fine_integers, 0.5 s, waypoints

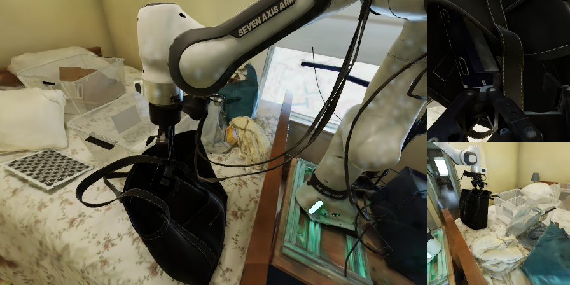R 482 271 314, -1 9 -100, -49 87 8, 53. Camera 217 557 669, 31 -72 -62, -89 -44 6
48183,27059,31382,-7898,30238,1413,5288

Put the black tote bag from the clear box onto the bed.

48245,26814,36166,-8072,30308,1569,5269
